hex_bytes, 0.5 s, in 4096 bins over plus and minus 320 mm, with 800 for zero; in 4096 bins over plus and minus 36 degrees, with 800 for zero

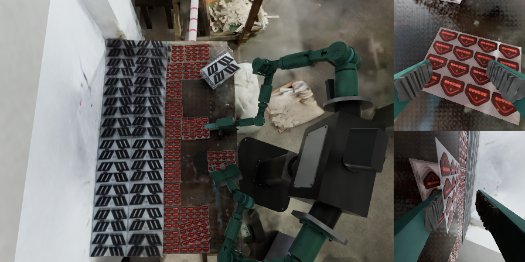R 58 1404 326, -93 35 -5, -35 -94 -2, 44. L 126 1448 116, -22 78 59, 94 0 35, 80. Camera 1471, 0 98 21, 100 0 0

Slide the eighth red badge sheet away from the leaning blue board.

8087FC8128058057FB0018448A6839800800800000
